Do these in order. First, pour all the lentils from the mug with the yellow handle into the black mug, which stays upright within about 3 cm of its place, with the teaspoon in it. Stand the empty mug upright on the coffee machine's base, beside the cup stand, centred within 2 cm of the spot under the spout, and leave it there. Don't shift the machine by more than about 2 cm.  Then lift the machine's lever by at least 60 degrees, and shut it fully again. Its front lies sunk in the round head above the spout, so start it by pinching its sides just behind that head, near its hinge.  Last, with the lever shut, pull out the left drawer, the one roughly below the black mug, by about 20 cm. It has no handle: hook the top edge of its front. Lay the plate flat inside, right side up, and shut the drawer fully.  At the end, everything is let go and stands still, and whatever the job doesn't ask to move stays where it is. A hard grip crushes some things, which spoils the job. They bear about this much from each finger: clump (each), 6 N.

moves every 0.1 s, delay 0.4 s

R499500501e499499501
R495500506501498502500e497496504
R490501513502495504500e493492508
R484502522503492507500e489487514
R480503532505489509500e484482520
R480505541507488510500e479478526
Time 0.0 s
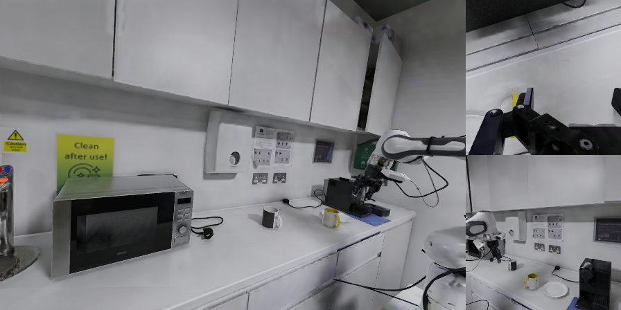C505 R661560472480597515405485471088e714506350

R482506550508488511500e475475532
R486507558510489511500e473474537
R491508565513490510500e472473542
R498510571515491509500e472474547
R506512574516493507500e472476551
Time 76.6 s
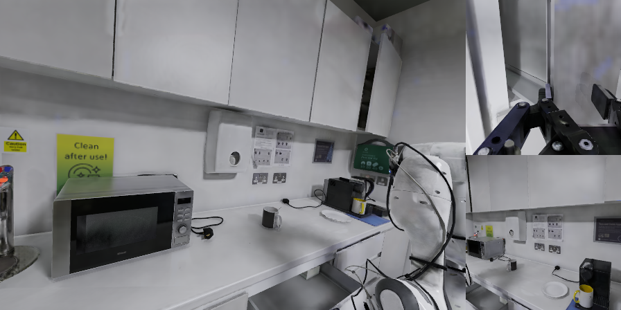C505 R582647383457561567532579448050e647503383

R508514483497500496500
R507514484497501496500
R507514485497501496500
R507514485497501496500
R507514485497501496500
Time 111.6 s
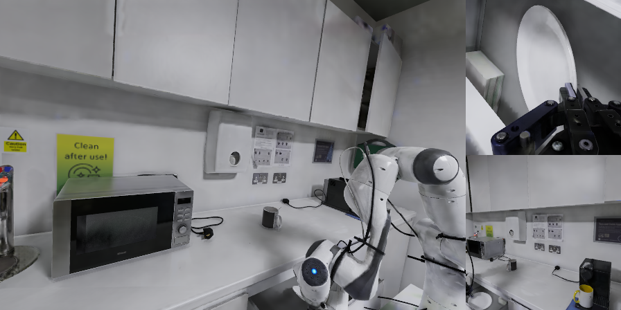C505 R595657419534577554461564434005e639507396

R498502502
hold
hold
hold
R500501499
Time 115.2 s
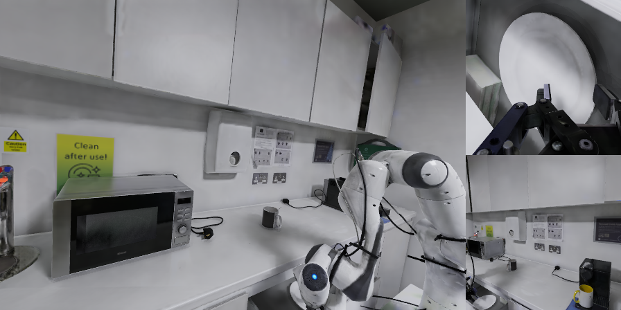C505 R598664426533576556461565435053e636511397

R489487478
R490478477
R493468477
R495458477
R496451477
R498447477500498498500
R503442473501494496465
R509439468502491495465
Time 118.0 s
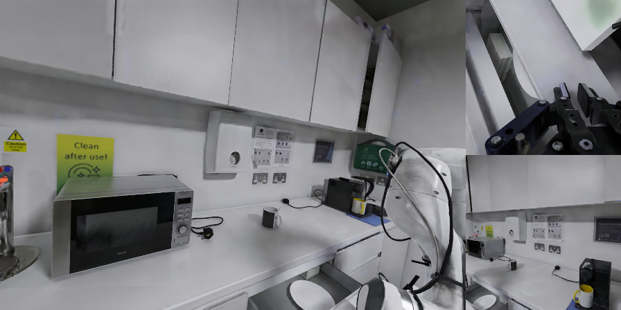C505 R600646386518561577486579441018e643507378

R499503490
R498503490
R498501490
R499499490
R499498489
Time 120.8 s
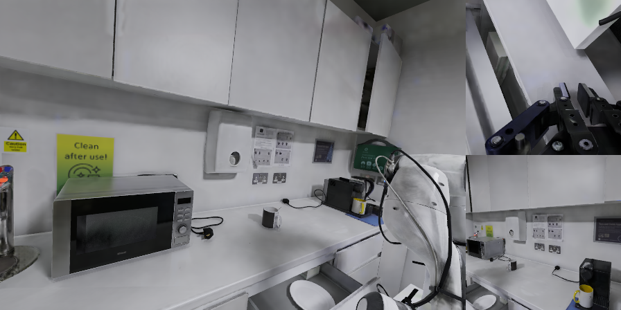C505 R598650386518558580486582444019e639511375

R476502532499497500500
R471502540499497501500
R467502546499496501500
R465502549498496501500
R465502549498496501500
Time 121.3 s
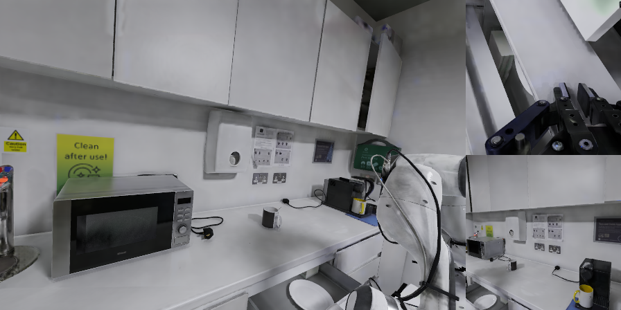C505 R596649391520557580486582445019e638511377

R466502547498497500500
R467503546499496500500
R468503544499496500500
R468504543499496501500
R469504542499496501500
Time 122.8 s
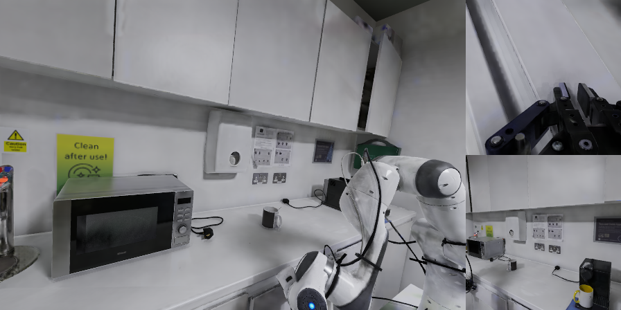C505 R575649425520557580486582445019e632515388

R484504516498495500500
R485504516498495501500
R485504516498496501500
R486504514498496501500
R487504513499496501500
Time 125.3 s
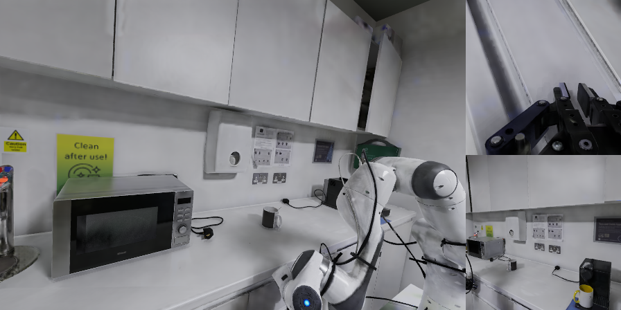C505 R572650424518557580488582444019e632515388

R517477489500500502540
R515482492500500502536
R513488496499500502527
R511492498499500502517
R510494499499500502508
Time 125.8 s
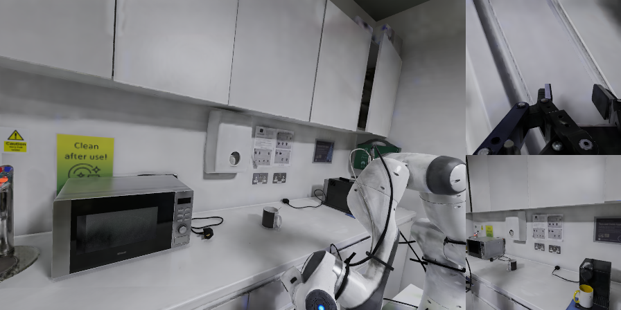C505 R576643417518557580489582444061e636511386

R509495499
R509495499
R508495499
R507495499
R505497499
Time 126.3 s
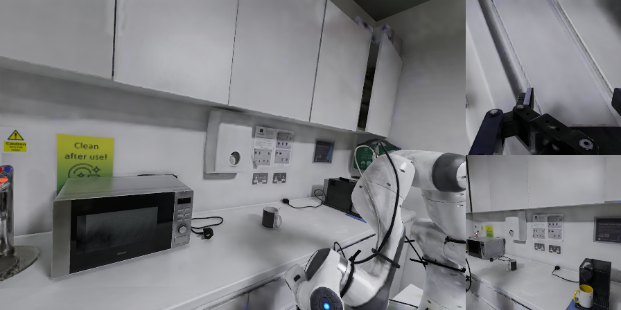C505 R577641416518558580488582444088e638509386

R502499500
hold
R498503500
R497504501
R497503501
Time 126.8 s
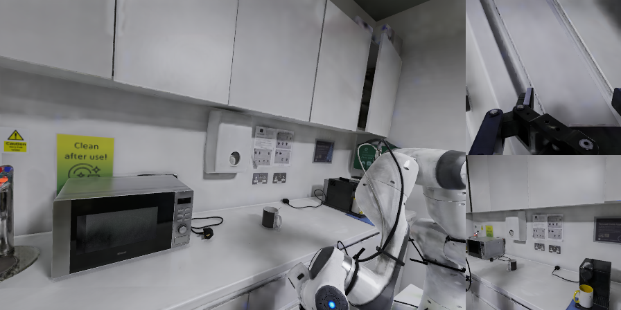C505 R580639416518558580487582444088e640508386

R498503501
R498502500
R498502500
R498502500
R498502500
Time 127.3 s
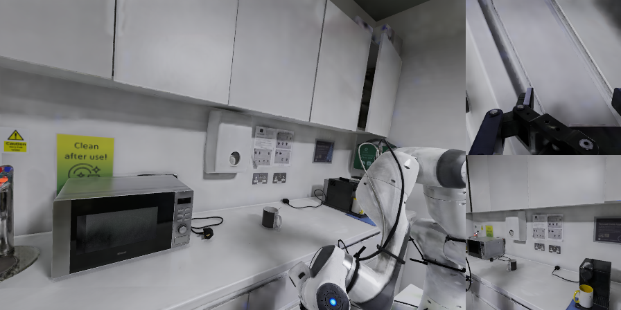C505 R580640416518559579486581443088e641507386

R498502501
R498502501
R498501501
R498501501
R498500500
R498500500
R498500500
R498500500
hold
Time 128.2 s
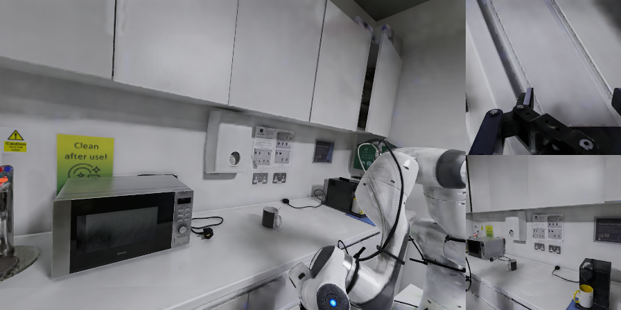C505 R580640416517559579487581443088e640507387

hold
hold
hold
hold
hold
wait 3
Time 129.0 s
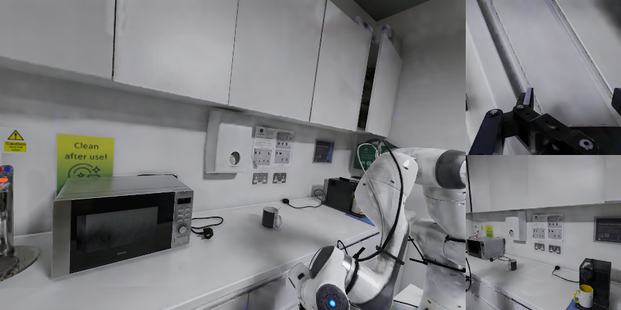C505 R579640416517559579487581443088e640508386

hold
hold
hold
hold
hold
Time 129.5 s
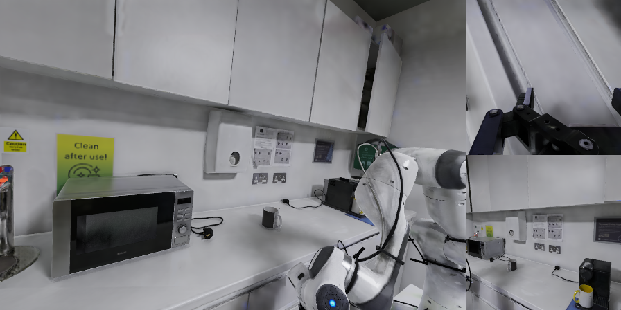C505 R579640416517559579487581443088e640508386

done
